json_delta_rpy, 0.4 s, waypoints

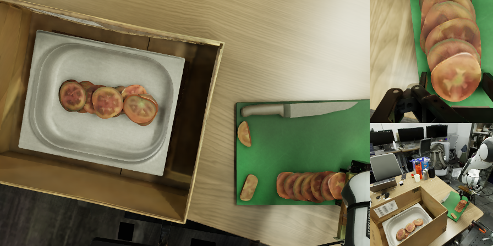R 422 -250 30, -6 34 -94, 100 4 -5, 70. Camera 670 83 1256, -13 4 -99, 15 -99 -6

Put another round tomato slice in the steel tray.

{"arm": {"position": {"x": -1.0, "y": 0.4, "z": 3.2}, "rotation": {"roll": 0.0, "pitch": -0.1, "yaw": 0.0}, "grip": 0.85}}
